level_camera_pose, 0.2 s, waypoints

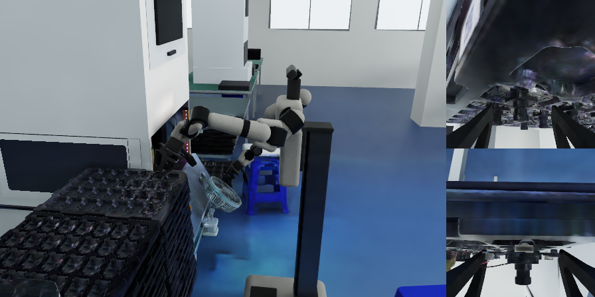R 7 954 2131, -74 67 5, -5 2 -100, 68. L -230 557 1287, -52 81 -27, 46 0 -89, 55. Camera 782, 0 34 94, 100 0 0
R502738783426567505495502400068 L442639572448581473546500411055

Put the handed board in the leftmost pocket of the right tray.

R502738782425566504495501400052 L442639572448581474544500410056
